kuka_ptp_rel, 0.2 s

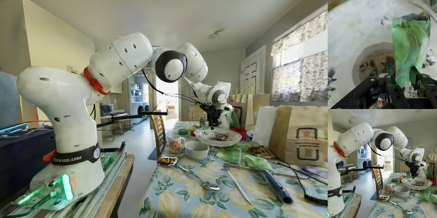R joints 1 58 36 -70 -11 128 18, 681 390 128, -7 36 -93, -14 92 37, 28. Camera 278 -375 347, 6 99 -9, 100 -6 -3

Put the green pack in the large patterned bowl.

PTP_REL {A1 1.54, A2 3.79, A3 -1.13, A4 3.05, A5 -0.11, A6 0.67, A7 -0.91}
GRIP(0.0)
